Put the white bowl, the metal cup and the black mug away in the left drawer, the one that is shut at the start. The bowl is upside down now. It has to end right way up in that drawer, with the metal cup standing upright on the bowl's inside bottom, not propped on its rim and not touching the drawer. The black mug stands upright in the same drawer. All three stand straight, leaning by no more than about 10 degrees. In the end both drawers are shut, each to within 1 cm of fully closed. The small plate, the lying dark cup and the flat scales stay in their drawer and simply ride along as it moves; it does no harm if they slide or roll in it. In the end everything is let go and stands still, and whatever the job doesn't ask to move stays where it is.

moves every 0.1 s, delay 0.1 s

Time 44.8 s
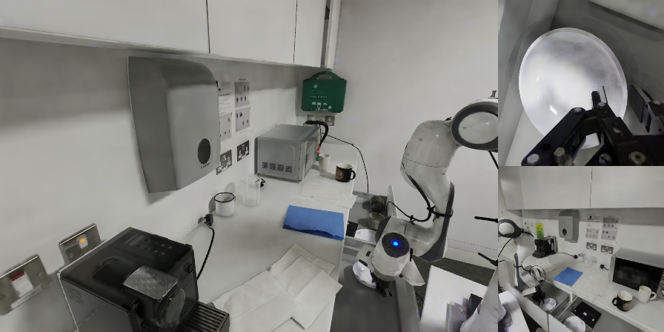C520 R623693427520589540504540409030e642527394

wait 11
R501500498
R501500498
R501500498
R498487492
R495474486
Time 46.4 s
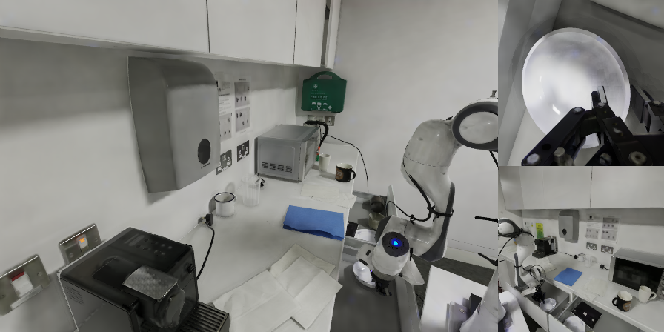C520 R623692428520589541504541409030e643527393

R494462490499504501508
R494453497499506503508
R499450520497515507507
R505451540495522510500
R514457558494527511500
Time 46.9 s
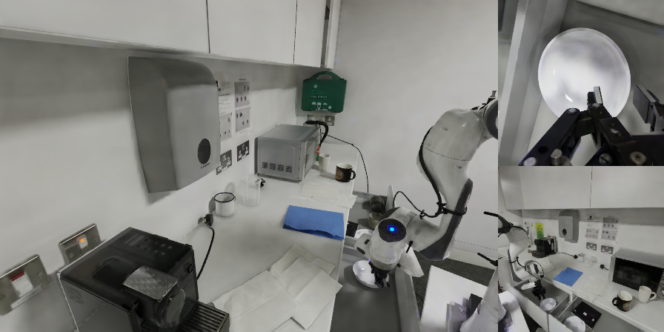C520 R620680428521591537493539408038e651521383

R522464567493528512500
R529478574493526511500
R534490578494524510500
R538501582494522509500
R541509585494521508500
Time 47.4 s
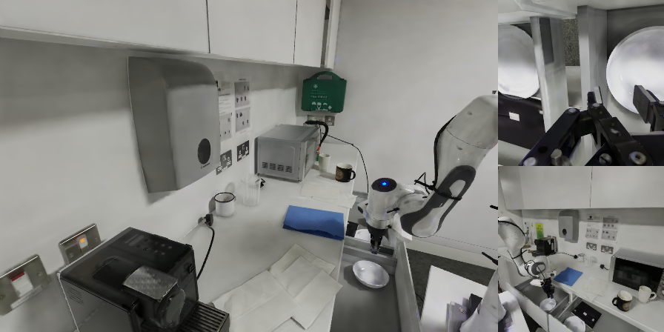C520 R629667453519595524456530415038e661518380

R542515587493520508500
R542519589493520508500
R541521591493519508500
R542522591493519507500
R540524587492517506500
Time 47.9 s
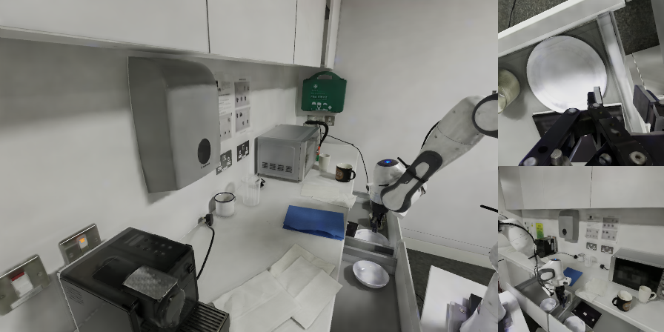C520 R645665483512598515431519430038e661522394

R536526584492516505500
R530530577493511504500
R526534572494507503500
R522537565494503502500
R521538560494501502500
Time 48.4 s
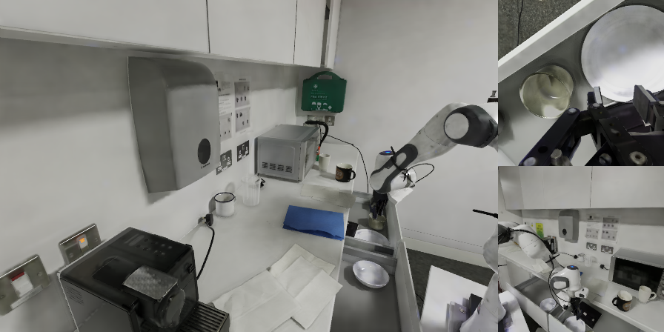C520 R660668512510599510419514443038e663532412

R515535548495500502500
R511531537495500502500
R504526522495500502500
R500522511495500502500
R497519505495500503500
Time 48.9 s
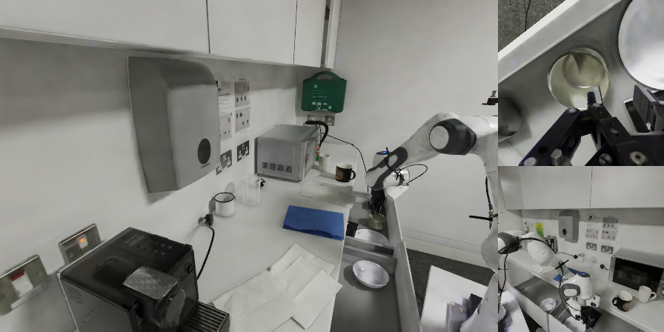C520 R666673527510599509419514443038e664542424

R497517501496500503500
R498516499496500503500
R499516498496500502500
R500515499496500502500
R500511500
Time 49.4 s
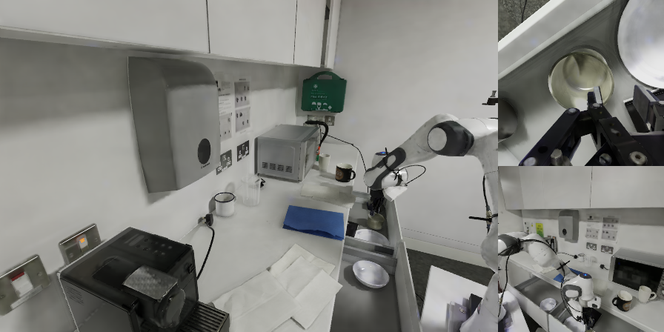C520 R665676527509599507419511443038e664544425

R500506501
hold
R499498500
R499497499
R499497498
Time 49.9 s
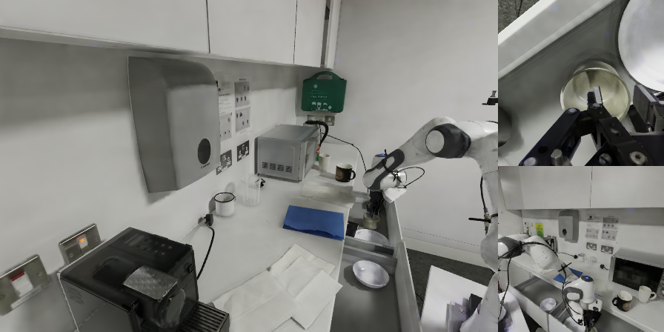C520 R665679528508600505418509443038e665547427

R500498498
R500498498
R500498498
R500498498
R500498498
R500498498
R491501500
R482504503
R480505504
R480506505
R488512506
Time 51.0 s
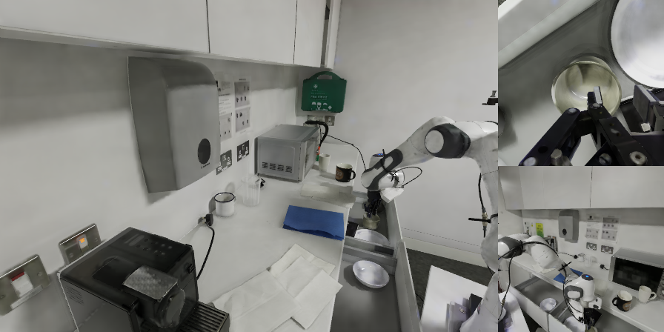C520 R661678528507600505419509442038e664547427

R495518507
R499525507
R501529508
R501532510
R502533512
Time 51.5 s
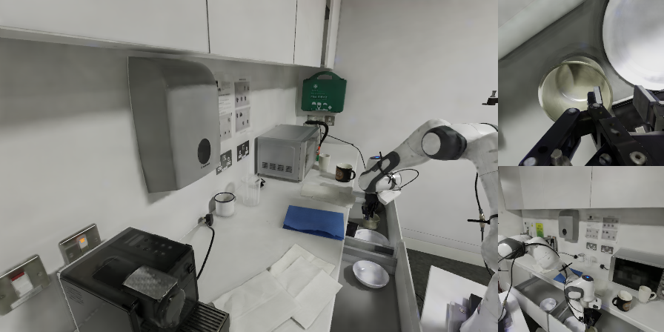C520 R659683526507600503419508441038e663549429

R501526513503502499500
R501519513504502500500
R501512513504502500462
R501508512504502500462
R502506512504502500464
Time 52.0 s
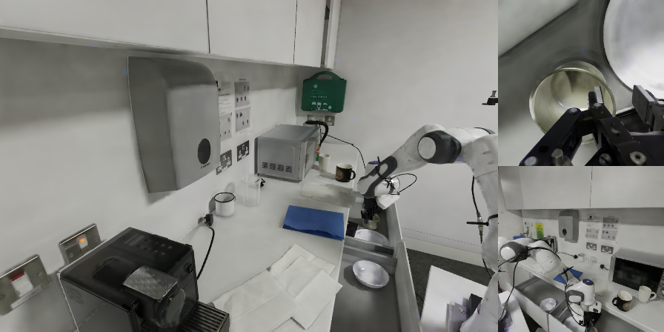C520 R659688527508600502419507441031e662553431

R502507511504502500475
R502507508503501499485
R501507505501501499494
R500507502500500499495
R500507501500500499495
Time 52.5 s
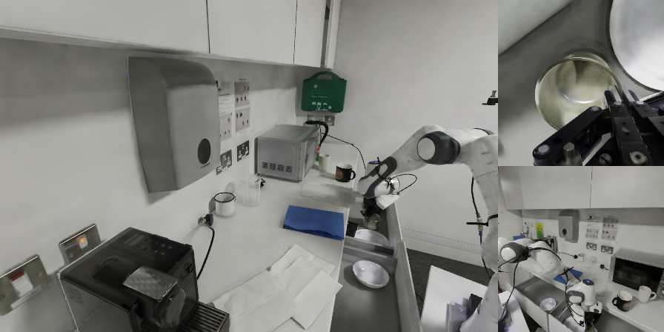C520 R659688529507600505418509443005e662554432

R500507500500500499495
R500507499
R500507498
R500507498
R500507498
R500492498
R500478498
R500472498
R500467497
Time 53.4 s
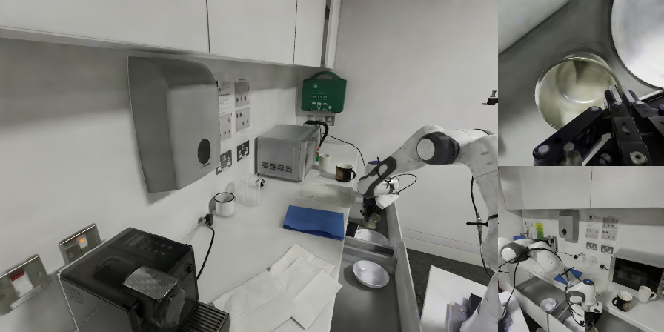C520 R659688531507600506418509443005e662554432

R500470495
R500476492
R501482489497499499495
R501486488497499499495
R501487488497499499495
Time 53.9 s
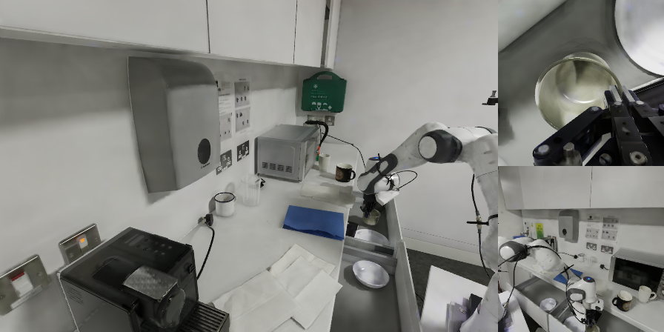C520 R659683532507599508418510444005e663552431

R501487489497499499495
R501489491
R501493493
R501498496
R501502498
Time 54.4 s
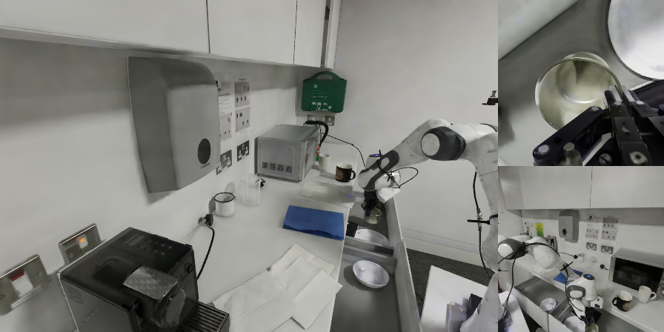C520 R659679530508600505418509444005e663549429

R501503500
R501503502
R500502503
R500501504
R500501504
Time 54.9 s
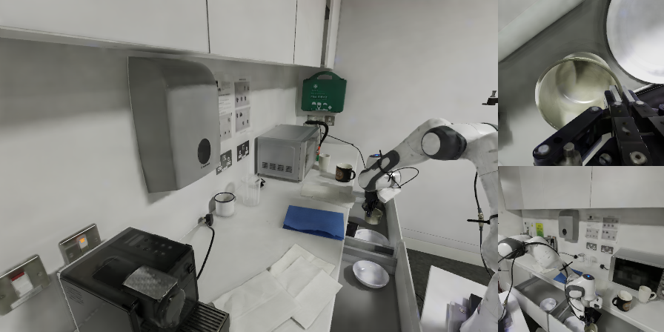C520 R659680529508600504418509443005e662548428

R500501504
R500501504
R500501504
R500501504
R497494497
R493487491
R487473476
R482460462
R477456444
R474456432
R470467419501502500495
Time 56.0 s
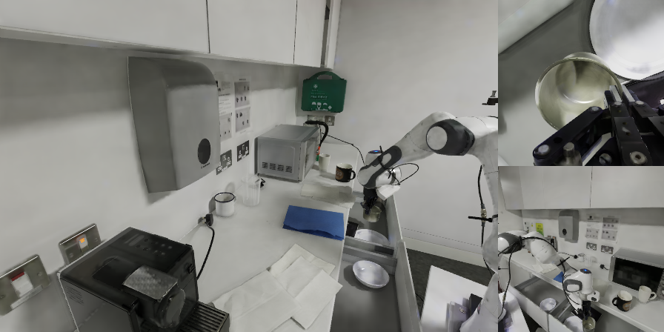C520 R654672522508600505420509441005e661541422

R468477412
R467485407502502500495
R467489405502503500495
R467490406502503500495
R467489407502503501495
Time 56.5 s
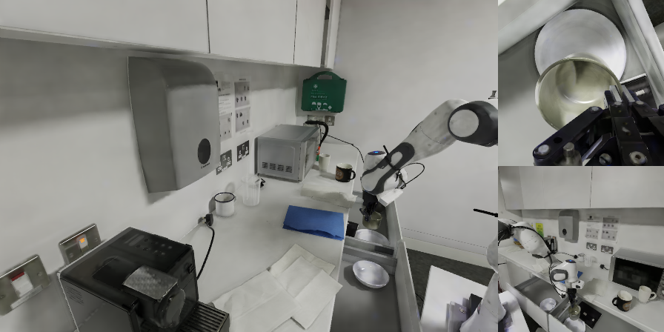C520 R640666495509600505420510441005e659527404

R467488409502502501495
R467488410503502501495
R467489412503502501495
R467490413503503501495
R471498421503503501495
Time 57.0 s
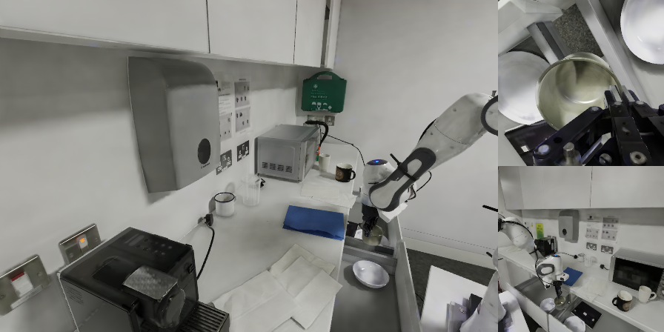C520 R626665464509599505420510441005e659520387

R475506429503503501495
R481519441503503501495
R484528450502503501495
R489527464502503501495
R491524475
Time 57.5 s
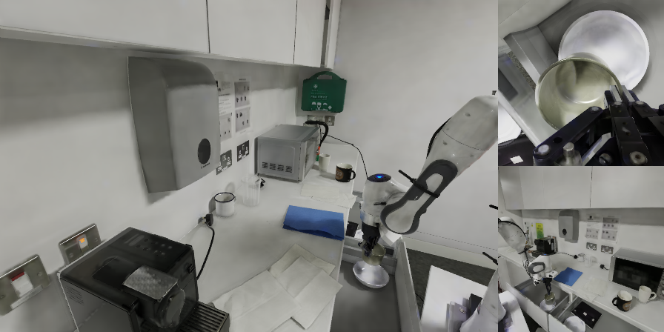C520 R617670440509599507420511441005e659518378

R494515486
R496509493
R497504497
R498501498
R498500499
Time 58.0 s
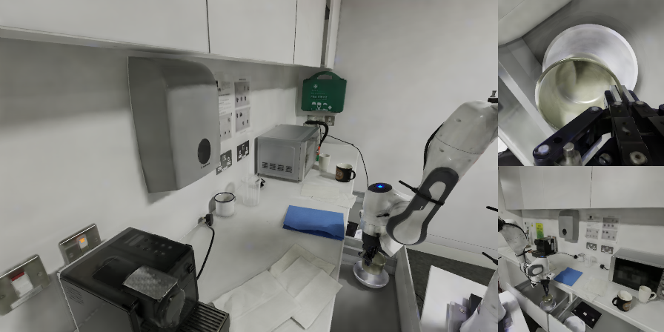C520 R616674436509599507420511441005e656519381

R498500499
R498500498
R499500498
hold
hold
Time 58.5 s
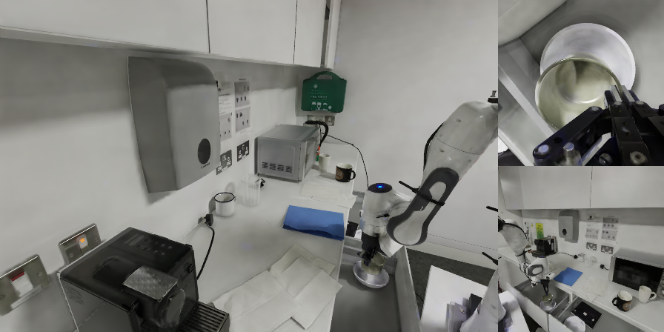C520 R615674436508599508419511443005e656519381

hold
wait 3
R500509501499499501495
R499518502498499502495
R499527501
R500532501
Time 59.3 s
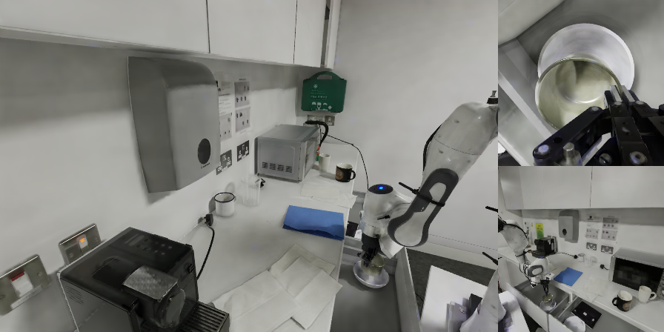C520 R615676435507599508419510443005e655519383

R500530502
R499526504
R497518506
R495511507
R495506506500500499527
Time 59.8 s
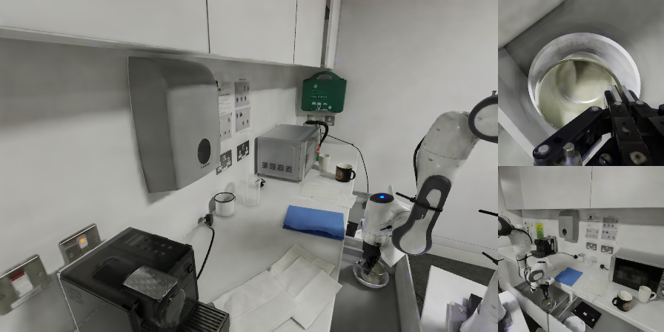C520 R616684434505600506419508442005e651523391

R495503506501500499527
R496502506501500499526
R497502505500500499517
R498503504500500499507
R499503502
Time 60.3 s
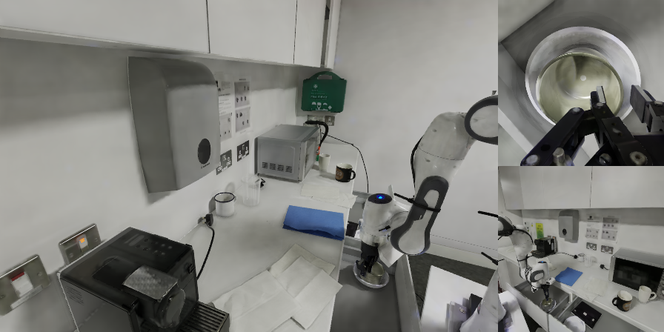C520 R615685435505600506419508442032e650524392

R501503501
hold
hold
hold
hold
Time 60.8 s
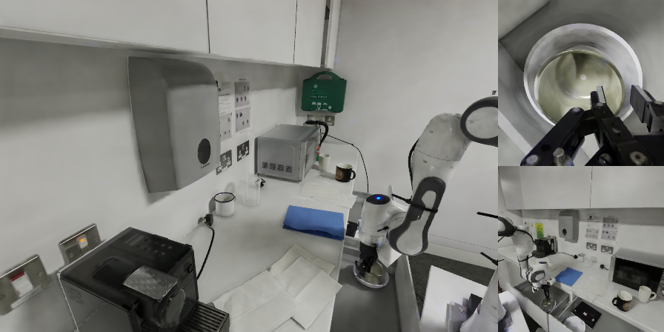C520 R615686436506600506419509442032e649524393

R501498499
R501498499
R501498499
R501498499
R501498499
R501498499
R501498499
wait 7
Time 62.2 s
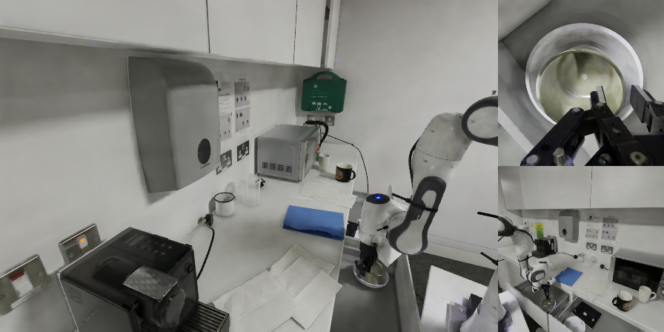C520 R615686436506600506419509443032e649524393

hold
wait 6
R499491500
R499482500
R499465500
R500450500
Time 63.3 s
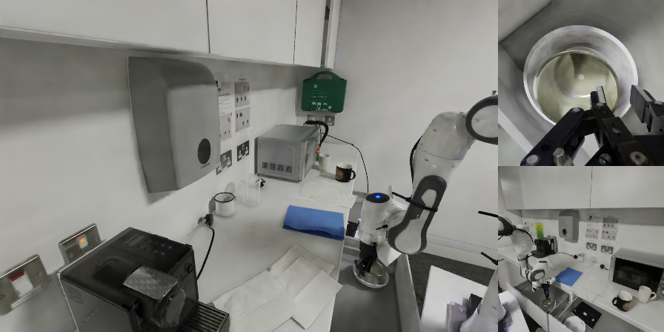C520 R614684435506600505418508444032e651523390

R501436512503500501508
R502427523505502502508
R504421536507504503506
R504420543508505504500
R503424554509505504500
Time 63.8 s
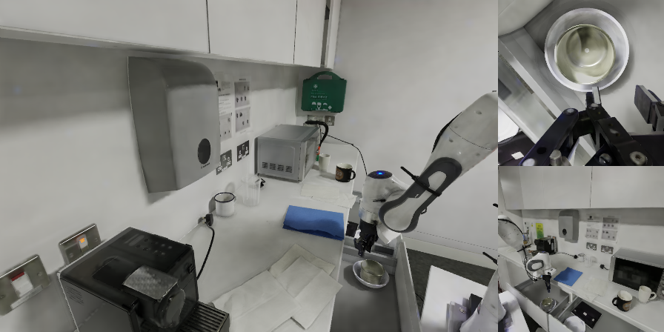C520 R612661441505600509415509448041e661516372

R502430561509506505500
R502444573509507505500
R502457582508508505500
R503470593508509505500
R503480601508509504500
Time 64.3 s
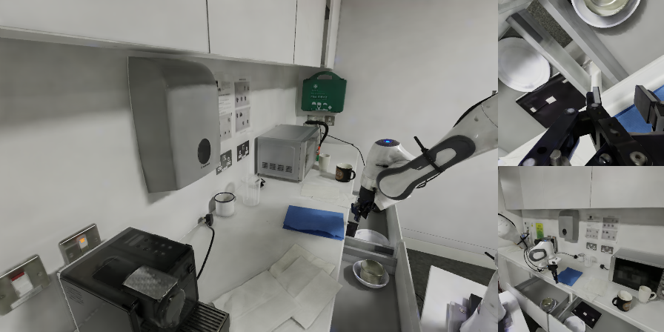C520 R613637462498598522409508458040e668515363

R502487608509509504500
R501491613510508504500
R500494616511509504500
R500494617511509504500
R500494618511510504500
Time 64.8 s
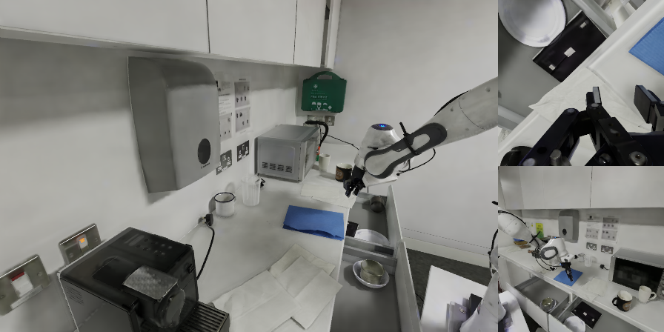C520 R614627494494594532404504471040e663517378

R501494618512510504500
R504496616511509503500
R508498614510508502500
R514502610508507502500
R519506607507506501500
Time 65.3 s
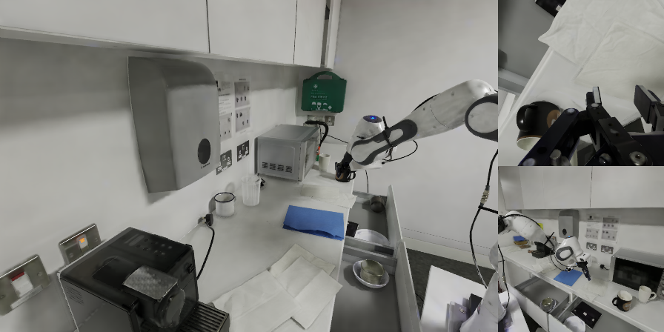C520 R616620529493590544402501482040e658524397

R525510602504503501500
R529514598
R532515593
R531516590
R524516575
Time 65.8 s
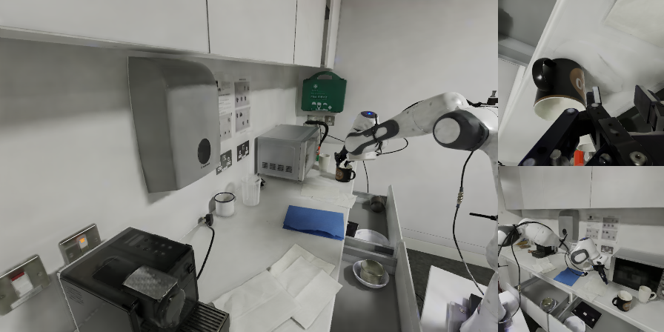C520 R625618559493587548401499487040e657536416

R518517561
R510518543
R505517529
R502516519
R503515514
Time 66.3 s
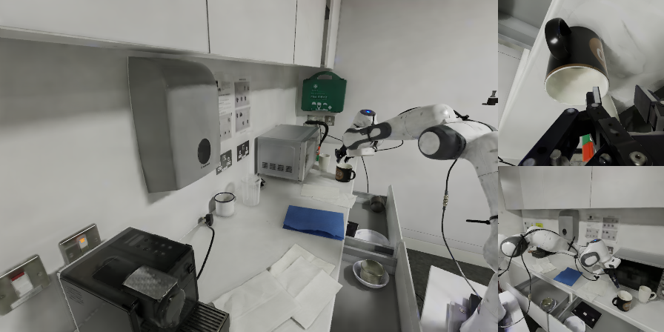C520 R630618574493587548401499487040e658548427

R504515511
R505514510
R504511508
R502505505
R500500502
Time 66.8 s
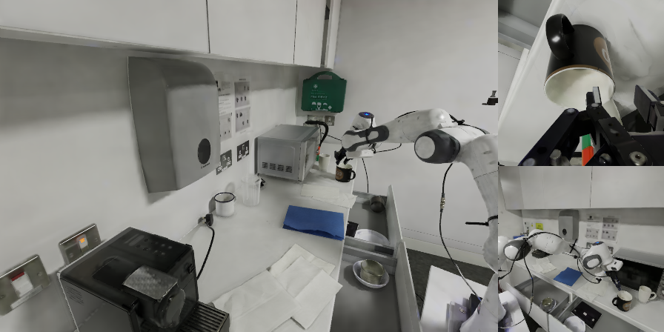C520 R631622577493588548401500486040e658552430

R499497500
R499496498
R500498497
R500500496
R501500496
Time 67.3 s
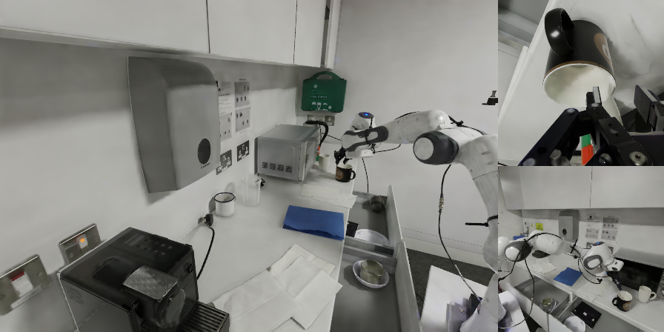C520 R631622578493587548401500485040e658553431

R501500496
R501500496
R501500496
R501500497
R499509502502501500500
R497518507504501500500
R497525512504501500500
R496528518504501500500
R495530523504501500500
R495529527504501500500
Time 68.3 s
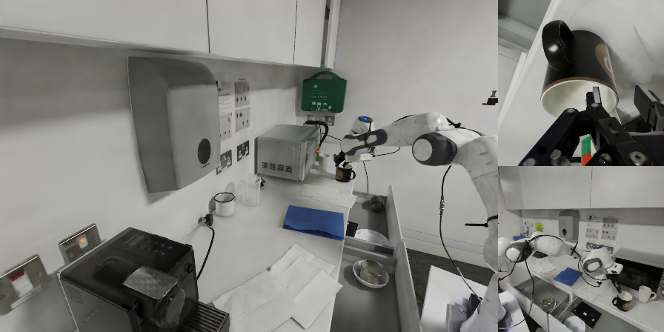C520 R631628577493588547401500485040e658555432

R495520526505501500500
R495512523505501500500
R496505519505501500460
R496500517505501500460
R496499515505501500462
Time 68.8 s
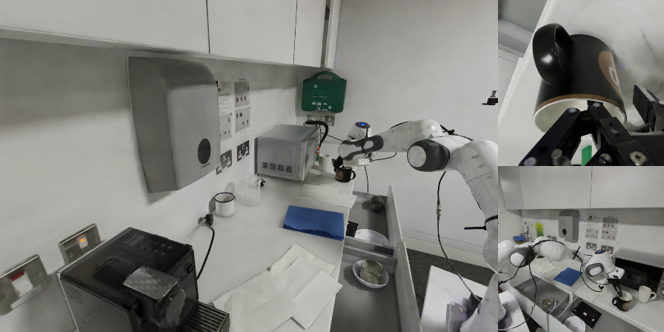C520 R630635581493588547401500485033e657561435

R496499514504501500473
R497501512504501500483
R498502508503501500492
R499503506502501500493
R501503503501501500493
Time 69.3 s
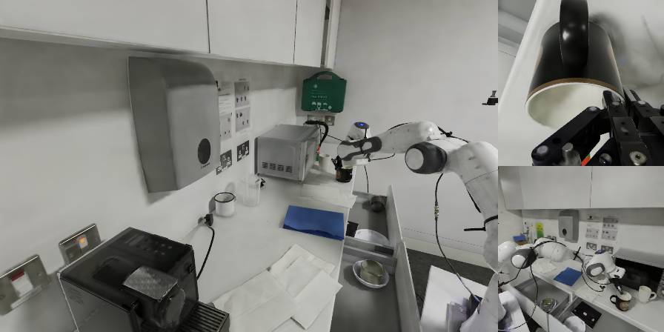C520 R629634584493586550401500485008e656563436

R501503501
R502503500
R502503500
R502503499
R501493497
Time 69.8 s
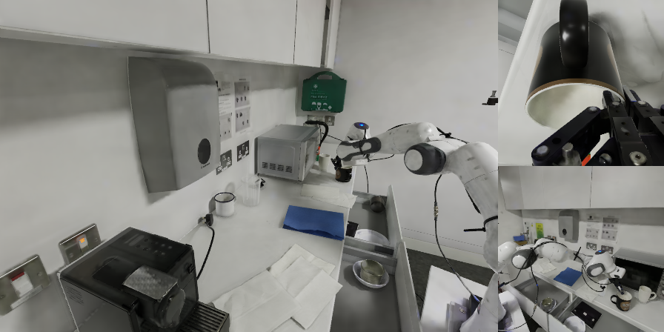C520 R629634584493586551401500486008e656564436

R500483495
R499476494
R498468492
R498466492
R499465491
R501470491
R502476490
R503481490
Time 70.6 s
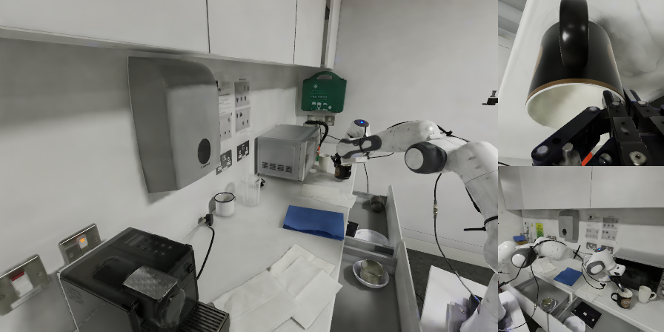C520 R628629585493585553401500486008e656563436

R502483489497500499493
R502483489497500499493
R502483489497500499493
R502483490
R502487492
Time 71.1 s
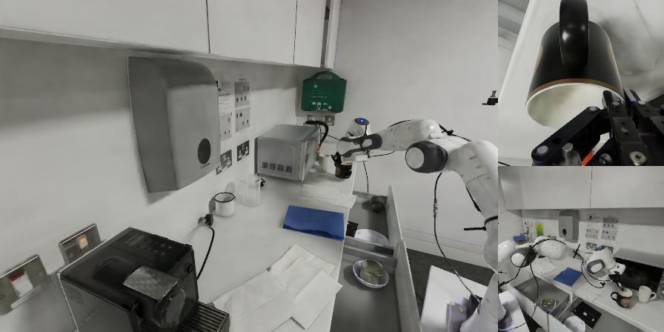C520 R628627584493585552401500486008e656561435

R501494494
R501501496
R500505498
R500505500
R500502502
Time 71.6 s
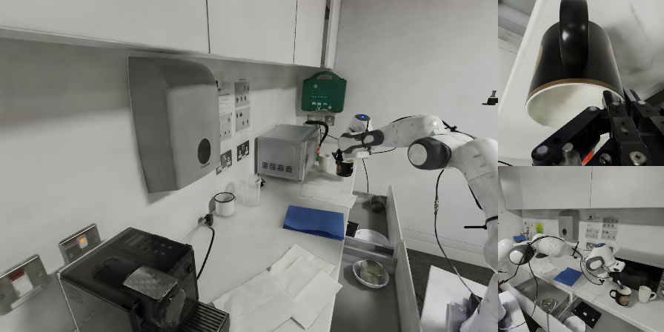C520 R628624582493586550401500487008e656558434

R500499503
R500498503
R500498503
R499498503
R499498503
R499498503
R500499503
R500499502
